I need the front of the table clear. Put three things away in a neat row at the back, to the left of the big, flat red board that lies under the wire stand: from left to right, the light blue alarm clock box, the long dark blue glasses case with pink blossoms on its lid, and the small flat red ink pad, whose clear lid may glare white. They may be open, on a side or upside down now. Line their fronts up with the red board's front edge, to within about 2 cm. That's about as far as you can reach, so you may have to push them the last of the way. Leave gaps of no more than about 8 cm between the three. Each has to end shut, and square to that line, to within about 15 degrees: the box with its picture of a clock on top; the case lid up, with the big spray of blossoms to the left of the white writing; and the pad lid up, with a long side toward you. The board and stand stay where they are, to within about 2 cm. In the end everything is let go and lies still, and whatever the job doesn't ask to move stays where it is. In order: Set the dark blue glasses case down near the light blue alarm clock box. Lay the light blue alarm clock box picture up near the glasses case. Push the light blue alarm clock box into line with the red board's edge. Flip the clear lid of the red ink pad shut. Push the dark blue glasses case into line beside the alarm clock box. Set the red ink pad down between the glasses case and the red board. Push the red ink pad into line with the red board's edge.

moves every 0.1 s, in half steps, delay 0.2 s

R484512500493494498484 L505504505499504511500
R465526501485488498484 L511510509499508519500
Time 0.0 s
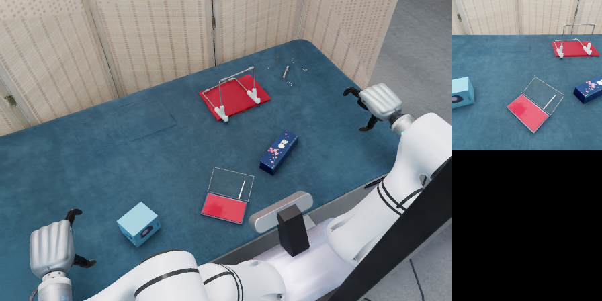C552 R600692435447581523458451576104e643621371 L423692336539576551466460585105e429620258

R449534503481482497495 L518512514500512525500
R443538503478478496500 L519514516500512529500
R459526503486484495500 L516508512501508518500
R460526505486486495500 L516508512501510518500
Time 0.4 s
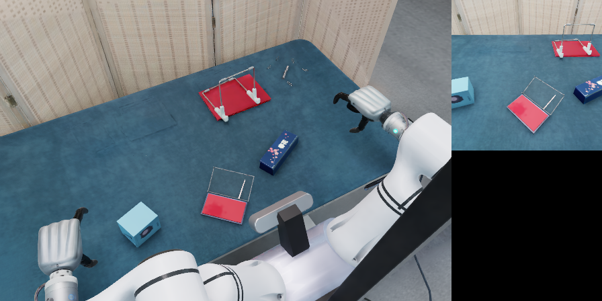C552 R591698435446584506449462577090e640619375 L426695338527584548480456588105e429623259

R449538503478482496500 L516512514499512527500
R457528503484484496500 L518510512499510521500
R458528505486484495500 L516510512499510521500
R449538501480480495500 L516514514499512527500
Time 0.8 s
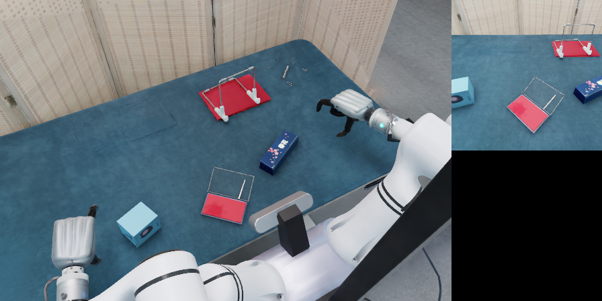C552 R582704436449585491440472575090e634618382 L429697340517587546493455589105e430627261

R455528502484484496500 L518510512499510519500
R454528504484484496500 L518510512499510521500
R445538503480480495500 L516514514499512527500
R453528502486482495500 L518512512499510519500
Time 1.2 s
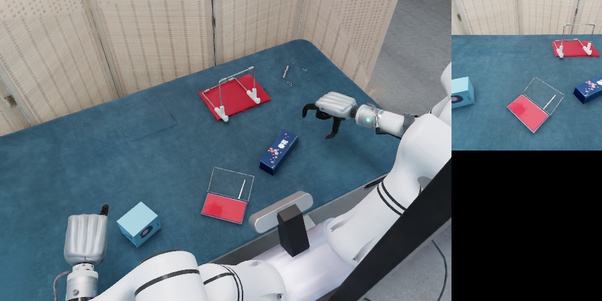C552 R574711436452583473432483571090e628618387 L431699342504590544508456589105e430630262

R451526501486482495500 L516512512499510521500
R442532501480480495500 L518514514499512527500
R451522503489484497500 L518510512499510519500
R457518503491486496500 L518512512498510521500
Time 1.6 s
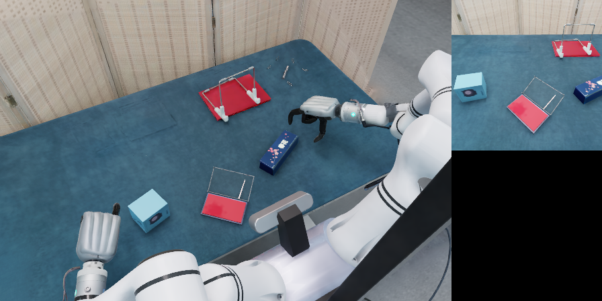C552 R563717437458579456423495563090e618621392 L434702345490589544523459588105e431634264

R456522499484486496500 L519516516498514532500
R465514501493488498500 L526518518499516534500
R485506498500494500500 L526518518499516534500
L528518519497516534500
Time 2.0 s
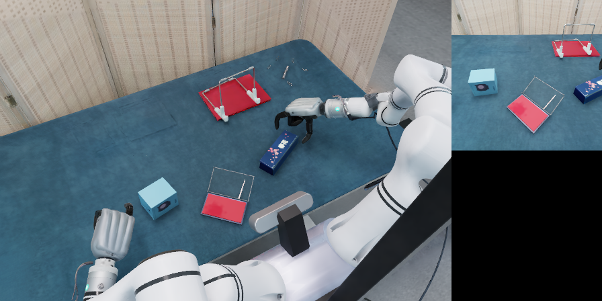C552 R555720437464577447418500557089e610624395 L437705348475586544538467586105e432637267

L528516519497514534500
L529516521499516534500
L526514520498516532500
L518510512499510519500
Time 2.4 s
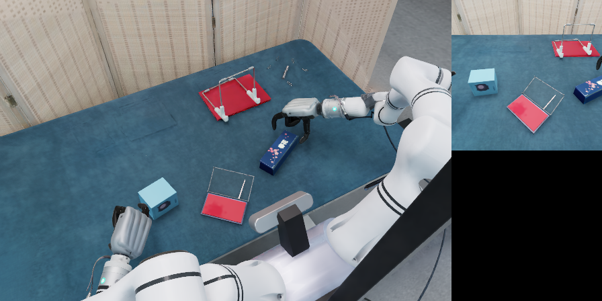C552 R555720437464577447417500556089e609625395 L442708352458578546554480582105e432639270

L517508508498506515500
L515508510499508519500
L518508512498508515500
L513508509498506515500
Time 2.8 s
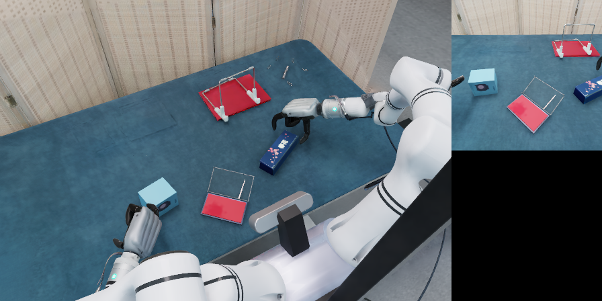C552 R555720437464577447417500556089e609625395 L445709354450571549561490578105e433641272

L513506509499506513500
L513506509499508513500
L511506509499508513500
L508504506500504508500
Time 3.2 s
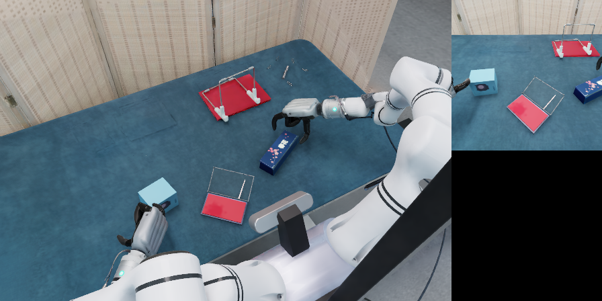C552 R555720437464577447417500556089e609625395 L447711356444566550565497576105e433641274

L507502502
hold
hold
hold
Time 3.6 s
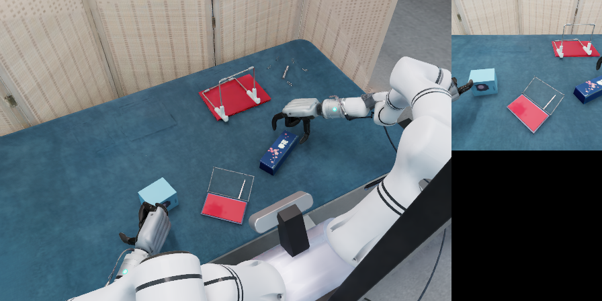C552 R555720437464577447417500556089e609625395 L448711357443564551567500574105e433642275

L512498522500506500500
L525494545500512500500
L530492558500514500500
L527496553500512500500
L522498544500510500500
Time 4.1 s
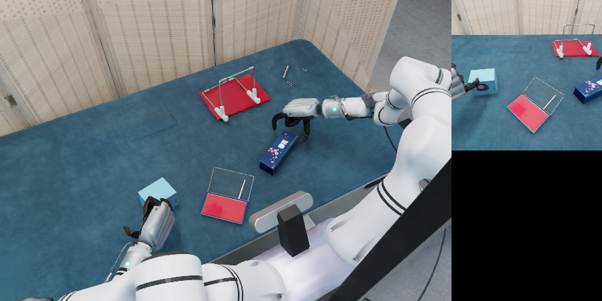C552 R555720437464577447417500556089e609625395 L452711363446564555572500570105e432641279

L516498535500508500500
L508498521
L507500519
L507504519500504500500
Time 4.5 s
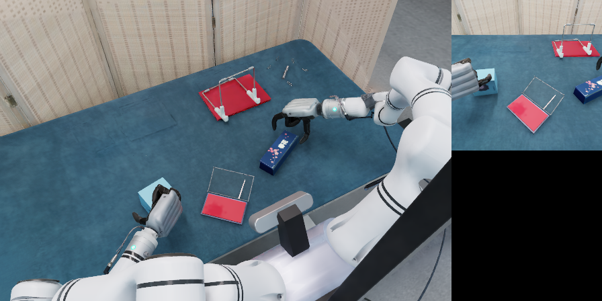C552 R555720437464577447417500556089e609625395 L455710370450564558575500566105e432641285

L507502519
L507500517
L508500514500504500500
L504500515
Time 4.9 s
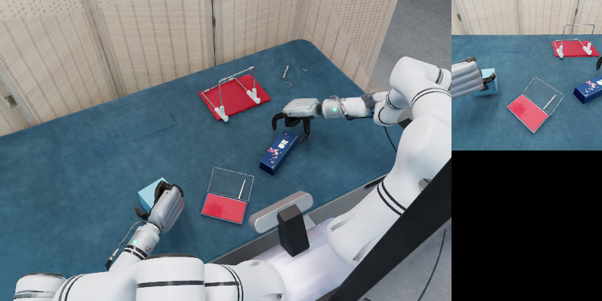C552 R555720437464577447417500556089e609625395 L457711373451565559577500564105e433642288

L506502513
L507502511500502500500
L502500508
L499498504
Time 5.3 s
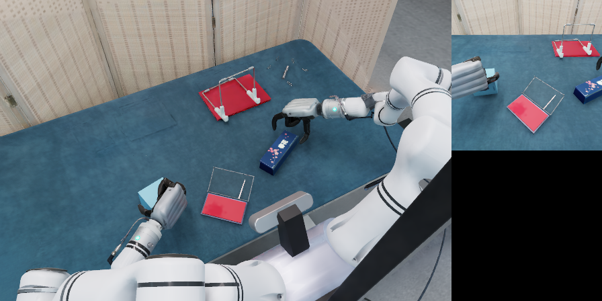C552 R555720437464577447417500556089e609625395 L458711376452564559578500563105e433642289

hold
hold
R502516499 L499516502
R504532499 L499534504
R503536497 L504536501
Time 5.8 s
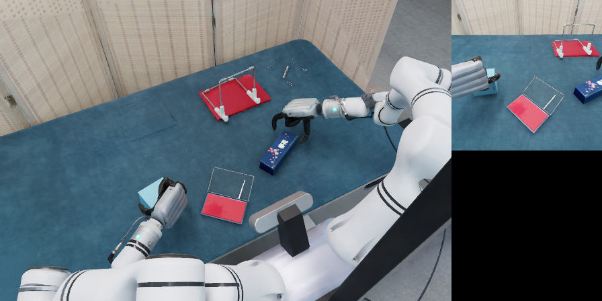C552 R555721437464577447417500556089e609627395 L458713376452564559578500563105e434644290

R499532496 L506532498
R497522497 L503522497
R499514496 L503514497
R501510498499500498460 L501508498500500500460
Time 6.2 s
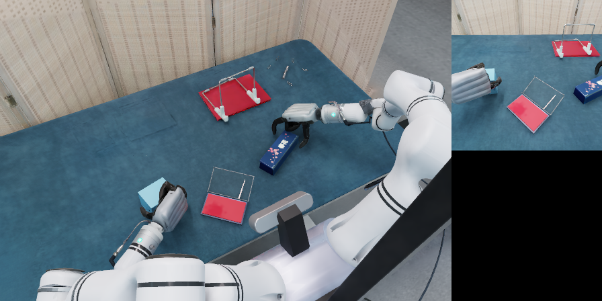C552 R556727437464577447417500556089e608633393 L458719377452564560578500563105e438648291

R503508495499500498460 L501504498500500500460
R503508495499500498470 L501502498500500500483
R503508495499502498484 L501502498500500500483
R503508497498502499485 L501502498500500500483
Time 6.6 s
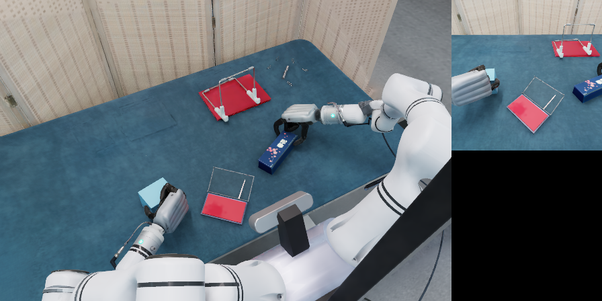C552 R555727437463577447417499556049e608634393 L458720377452564560578500563082e439650291

R503508497497500497485 L500500500
R503508495499498496485 L500500500
R503494495 L502486499
R503480495 L500472500
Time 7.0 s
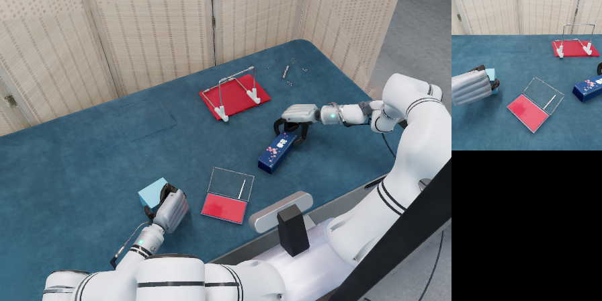C552 R555727437463577447417499556049e608633393 L458720377452564560578500563082e438649291

R502462499 L497456503
R498446509 L493446506
R498462509 L493466506
R500484506 L493486506
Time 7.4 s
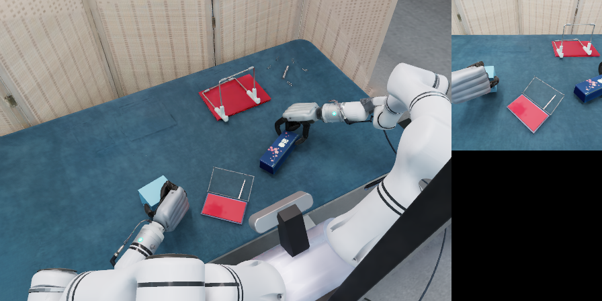C552 R556721436465577446417501556049e609628395 L459713376452565559578501562082e435645290

R499496502 L497494505
R499496502 L497494505
R499496502 L497494505
R499498502 L497494505
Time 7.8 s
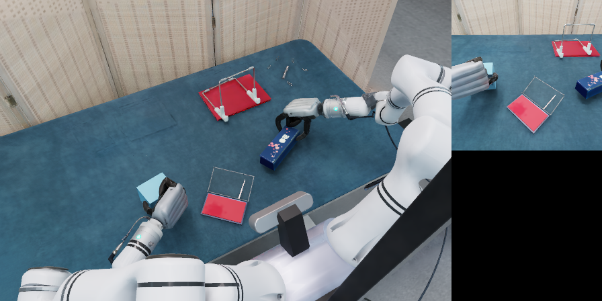C552 R556720437465577447417501556049e610624395 L459712376452565559578501562082e433642290

R496498501 L497494503
L499496502
hold
hold
hold
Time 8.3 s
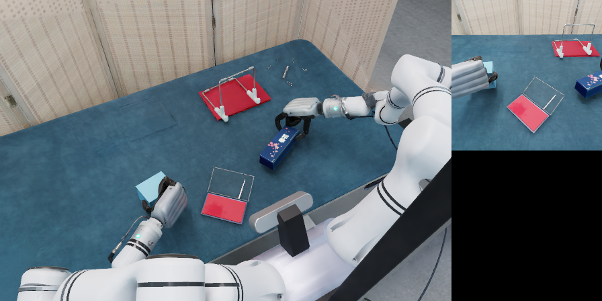C552 R556719437464577447417501556049e609623396 L458711376452564560578500563082e433642290

hold
R485494500500502500490 L487496506499494490490
R471486500500504500490 L472490512497488482490
R453478496500506500490 L455486516496484478490
R448476498500508500490 L449484520495480472490
R443472495499508502490 L446482521494478471490
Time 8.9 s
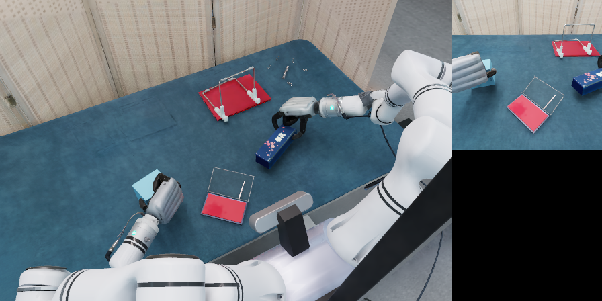C552 R550717437464578448419501558049e609620396 L454710378456571555573493568082e433641290

R443474495498508501490 L448482520494480471490
R440476493498508501490 L446484521494480471490
R440476491498508501490 L448486520496478470490
R434482487498508501490 L449490518495478472490
